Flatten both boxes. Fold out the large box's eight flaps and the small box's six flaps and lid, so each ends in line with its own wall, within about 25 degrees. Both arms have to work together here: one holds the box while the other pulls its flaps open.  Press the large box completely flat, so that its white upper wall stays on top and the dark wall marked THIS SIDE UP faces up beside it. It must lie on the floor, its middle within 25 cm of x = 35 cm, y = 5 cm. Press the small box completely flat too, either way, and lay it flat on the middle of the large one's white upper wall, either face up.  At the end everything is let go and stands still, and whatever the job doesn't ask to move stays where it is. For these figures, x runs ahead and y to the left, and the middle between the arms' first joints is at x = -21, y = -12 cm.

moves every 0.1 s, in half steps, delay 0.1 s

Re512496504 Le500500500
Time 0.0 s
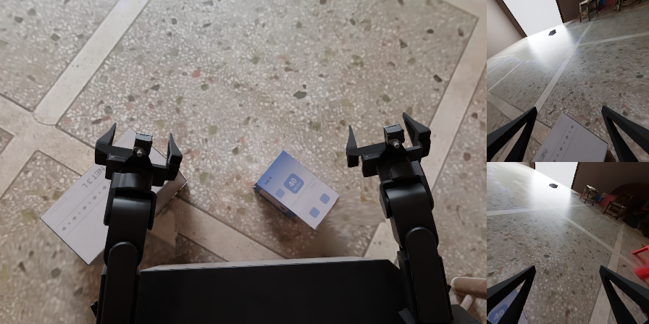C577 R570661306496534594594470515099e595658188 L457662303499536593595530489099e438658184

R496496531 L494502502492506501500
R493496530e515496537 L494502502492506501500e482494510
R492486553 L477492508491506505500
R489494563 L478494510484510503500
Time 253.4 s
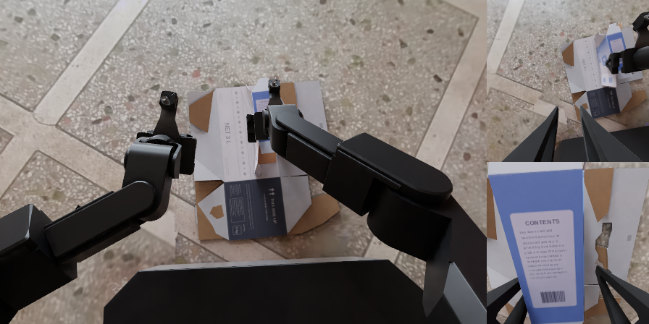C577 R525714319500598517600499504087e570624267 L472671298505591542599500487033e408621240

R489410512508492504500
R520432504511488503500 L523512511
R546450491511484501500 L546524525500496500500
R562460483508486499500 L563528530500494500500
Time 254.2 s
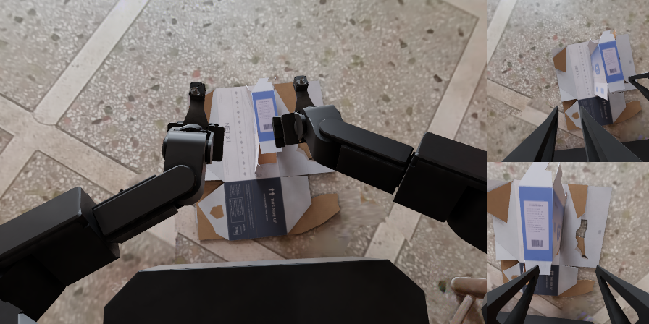C577 R541697313495597524598501517087e599617265 L487678306503590542600500493033e424628248

R558462478508486499500 L556532530498496501500
R556462477509486501500 L552532529498494501500
R556462479509486501500 L551532527498494501500
R562462477509488501500 L553532526498494501500
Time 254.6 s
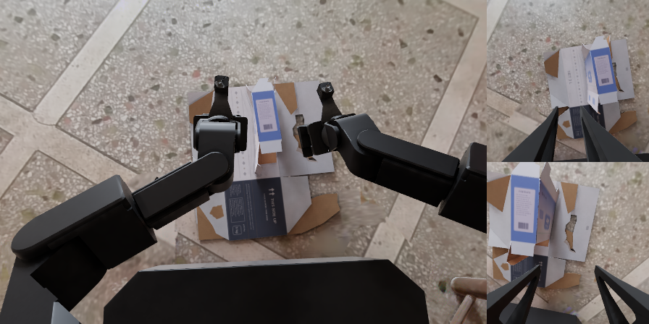C577 R551692308492596527597501525084e612612260 L496683311502590543600500496033e435631252

R560464478508488499500 L553532526498492501500
R561466475508488499500 L553532525498492501500
R559466476507486502500 L548530524498492501500
R561466475507488502500 L543530521498492501500
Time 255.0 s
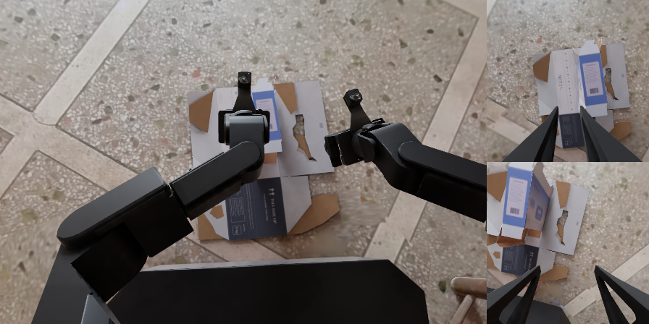C577 R564686302488594530594501534084e626606252 L508690317500590543600500500033e450633255

R540476489506494498500 L544534517
R511488496 L542536511
R488494502 L535534505
R487492504 L521524499
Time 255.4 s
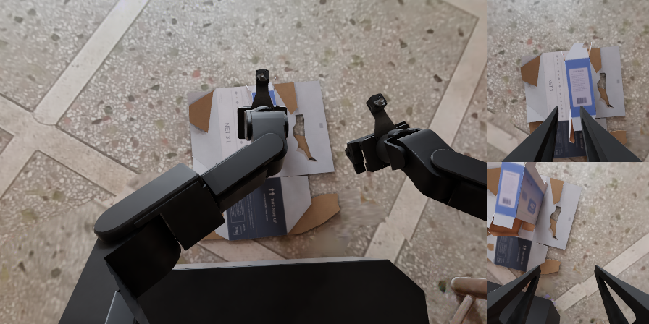C577 R572684300489594532594500534084e632602248 L517695321499590543600501502033e461634257

R487494504 L516522497
R487492504 L516522497
R489494504 L520522496
R495496504 L521518493
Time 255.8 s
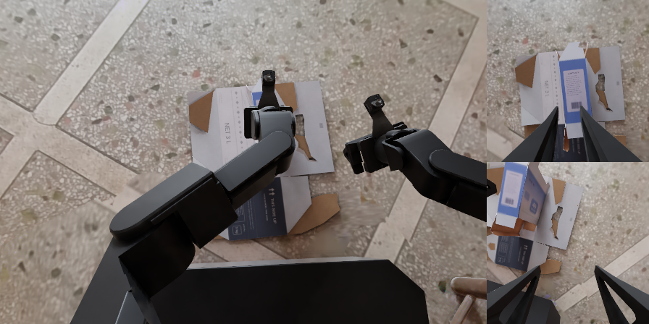C577 R570684300488594532593500536084e632602248 L520698322498590544600501502033e466634257

R499496504 L516518492
R499496504 L514518491
R499496504 L514518491
R499496504 L516518490
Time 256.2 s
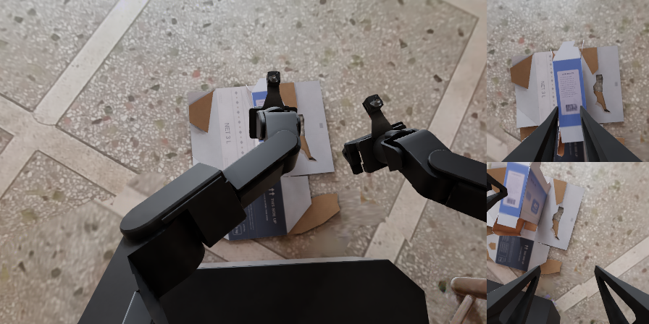C577 R570684300488594532593500536084e632602248 L522699322498590544600501502033e469634257

L513516489
L507512489
L505510490
L505510490
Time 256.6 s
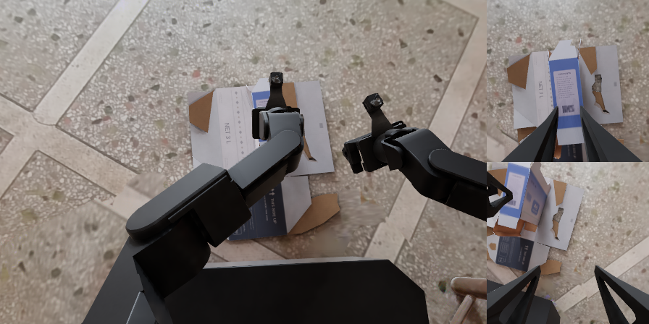C577 R570683300488594532593500536084e632602248 L523700322498590543600501502033e471634257

L504510488
L507508489
L506504492
L505500496
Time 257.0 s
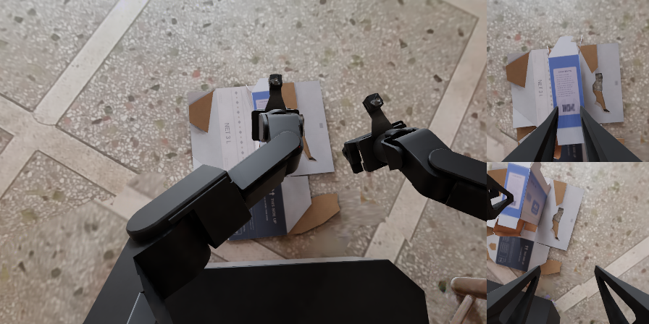C577 R570683300488594532593500536084e632602248 L523701321498590543600501503033e471635256

hold
hold
L497516499500492500500
L496530499500482500500
L496536495498486501500
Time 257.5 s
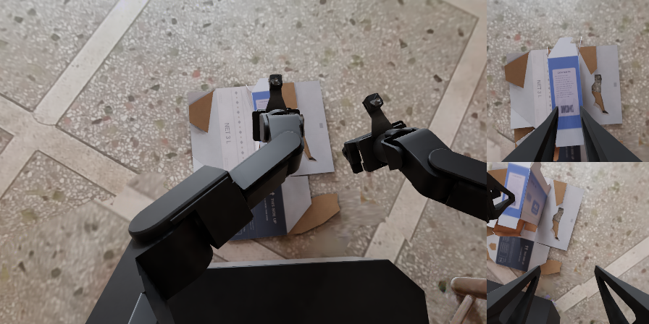C577 R570683300488594532593500536084e632602248 L523702322498590544600500506033e472635256

L494532494496496501500
L472520497
L453512499501498504500
L437518496503498503500
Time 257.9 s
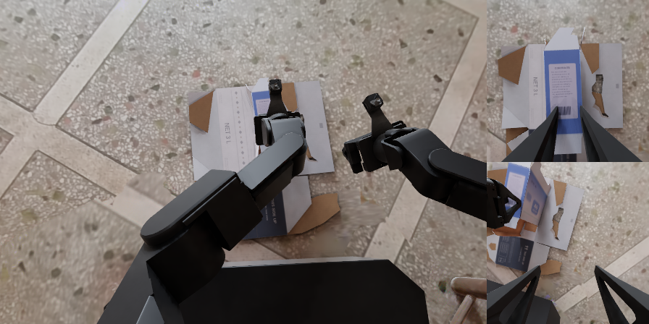C577 R570683300488594532593500536084e632602248 L524706321497590543600499509033e475636254

L418526496504496505500
L416532494504496505500
L415540491504498505500
L419550485e446514482
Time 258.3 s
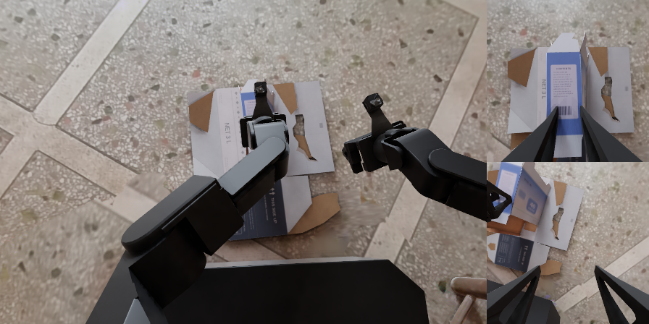C577 R570683300488594532593500536084e632602248 L515708321497588547600498509033e467639252

L422554482502498506500e454514482
L434552491504500507500
L439556493504500505500
L439560493502496506500
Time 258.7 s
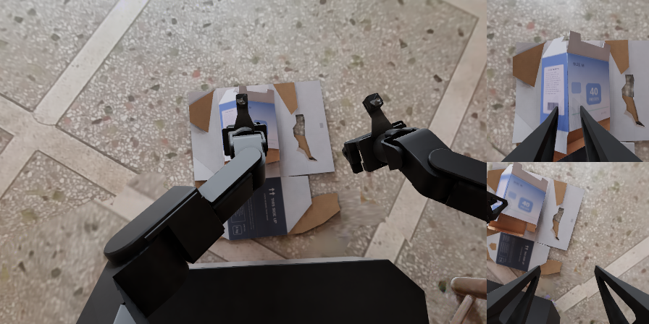C577 R570683300488594532593500536084e632602248 L507717319498587550600497508033e461642249

L437556496500494506500
L450540496498496507500
L463534498500496506500
L470534498
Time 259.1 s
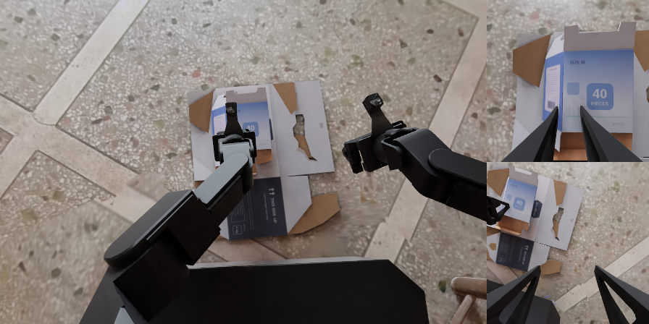C577 R570683300488594532593500536084e632602248 L500725319496585552600499509033e461643247

L474532492
L481528494
L486524496501500502500
L488522496
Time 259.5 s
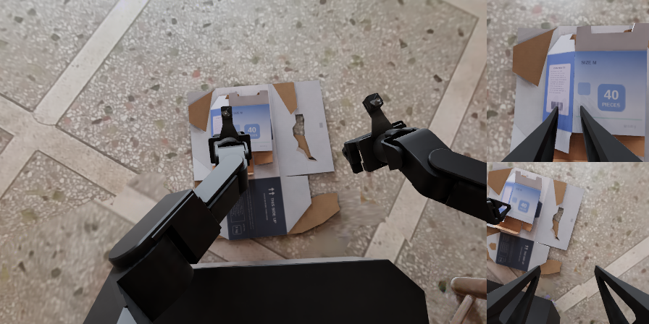C577 R570683300488594532593500536084e632602248 L498729319495585552600499510033e462643247

L489514497
L488514496
L491514499
L489518499501498502500
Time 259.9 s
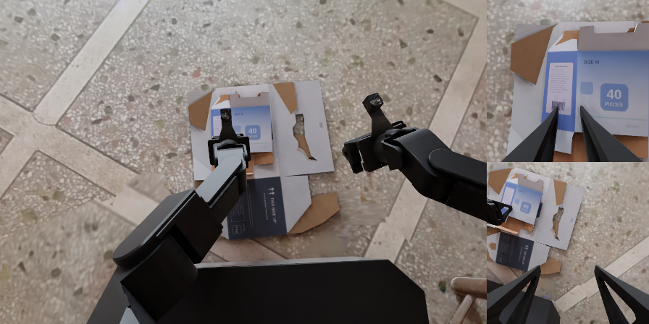C577 R570683300488594532593500536084e632602248 L497731319496584553600499509033e464643247

L485522494
L481520487495498504500
L480520484495498504500
L478520484495498504500
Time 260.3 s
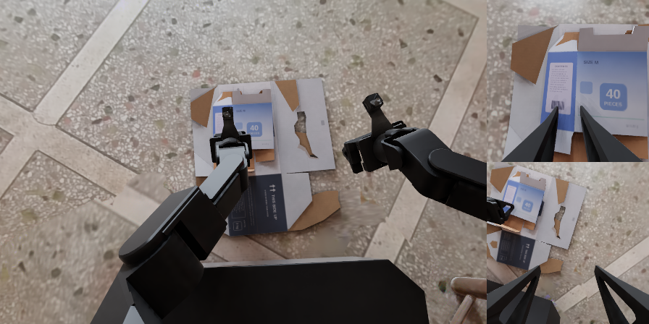C577 R570683300488594532593500536084e632602248 L499731321496583555600498509033e466642248

L479520482495498504500
L477520482495498504500
L480520484495498504500
L479520482495498504500
L479520482495498504500
L479520482495498504500
L479520482495498504500
L479520482495498504500
L480520484495498504500
L479520482495498504500
L479520482495498504500
L479520482495498504500
L487518485495498504500
L498516488495498504500
L505514490495498504500
L509512490494500502500
L504512488494500502500
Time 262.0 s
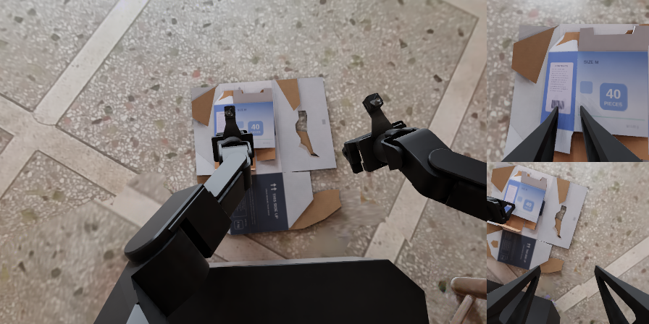C577 R570683300488594532593500536084e632602248 L500731321495583555600500510033e469642249

L506512487
L511512488
L513512487
L515512487
